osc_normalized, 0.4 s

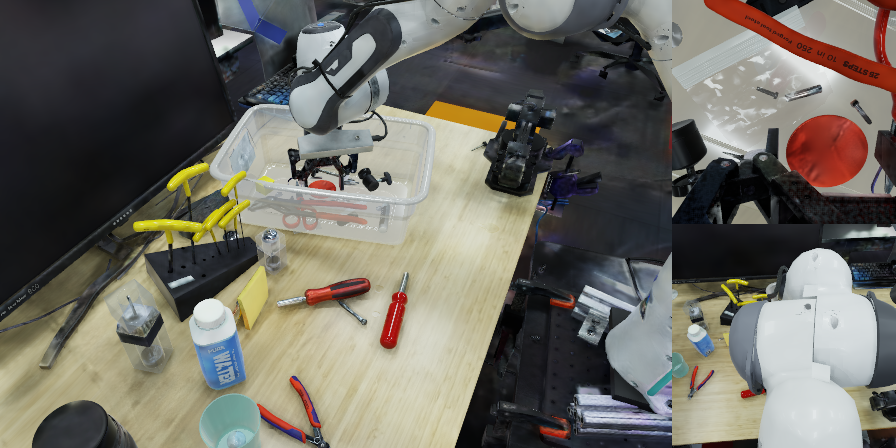R 622 -220 19, 0 0 -100, 86 52 0, 71. Camera 294 579 690, 26 -70 -67, -94 -35 0

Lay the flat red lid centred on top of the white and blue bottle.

[-0.003, 0.005, 0.002, 0.002, 0.002, -0.002, -0.62]
